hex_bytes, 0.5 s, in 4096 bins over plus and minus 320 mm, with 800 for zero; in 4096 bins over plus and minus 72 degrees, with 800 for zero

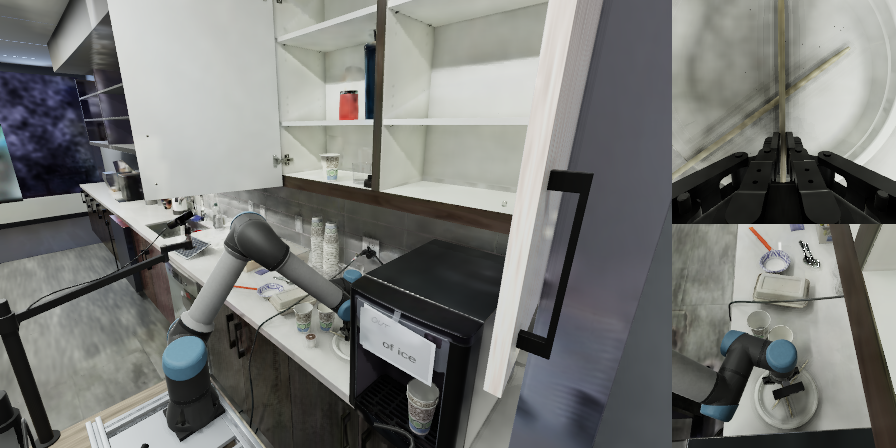R 51 855 1151, -6 100 3, -49 0 -87, 5. Camera 890, 0 29 96, 100 0 0

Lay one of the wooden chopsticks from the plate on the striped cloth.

7F3804741800800800FFF
